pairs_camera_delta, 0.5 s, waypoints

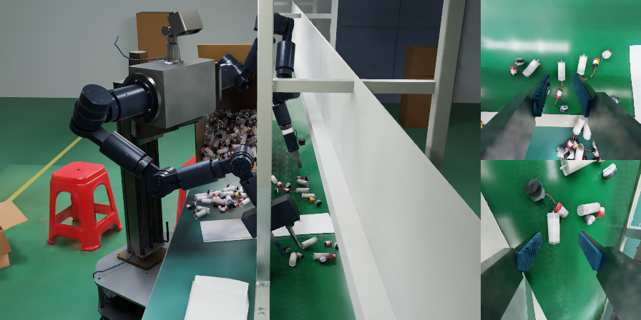R 151 270 1565, 49 83 28, 86 -40 -33, 51. L 236 13 2052, 34 89 31, -1 33 -94, 31. Camera 842, 0 -94 -34

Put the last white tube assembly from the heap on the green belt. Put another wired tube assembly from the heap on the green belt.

R: position x=+1 y=-8 z=-3 rotation rx=+0.3 ry=-0.1 rz=-0.6 grip=-1 | L: position x=-12 y=-10 z=-3 rotation rx=+0.2 ry=-0.2 rz=-0.4 grip=+19
